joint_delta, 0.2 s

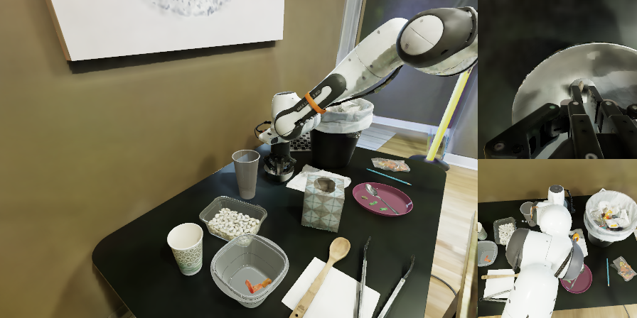R joints -22 61 16 -79 -19 138 -121, 708 -117 20, 2 2 -100, -87 -49 -2, 13. Camera 214 600 562, 63 -62 -47, -72 -70 -4

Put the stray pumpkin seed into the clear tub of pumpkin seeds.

R501509500508500501499501
